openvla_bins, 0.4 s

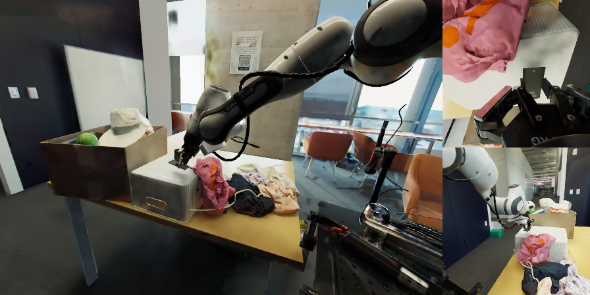R -163 66 728, -45 75 48, -50 23 -83, 37. Camera 503, 5 -95 -31

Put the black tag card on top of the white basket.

123 138 133 128 128 128 40
